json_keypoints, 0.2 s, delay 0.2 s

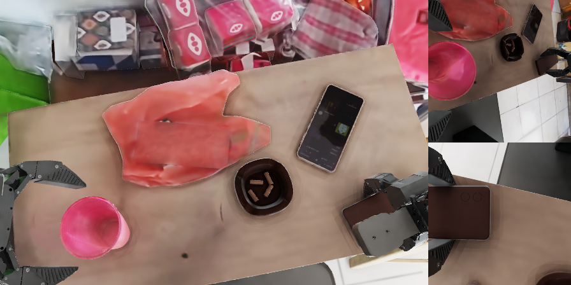R 210 -283 12, 0 0 -100, 96 26 0, 75. L 250 201 167, -11 -66 -75, -99 17 0, 108. Camera 168 31 782, 28 -4 -96, -16 -99 0
{"right": {"points": [209.8, -282.6, 131.7, 163.9, -295.4, 11.7, 255.7, -270.3, 11.7]}, "left": {"points": [263.0, 280.0, 257.1, 186.9, 212.2, 167.1, 312.9, 190.5, 167.7]}}

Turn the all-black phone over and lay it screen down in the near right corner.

{"right": {"points": [210.4, -283.2, 125.7, 169.5, -294.5, 5.6, 251.6, -272.0, 5.8]}, "left": {"points": [260.1, 264.8, 241.7, 185.5, 197.0, 151.8, 307.8, 175.5, 152.2]}}
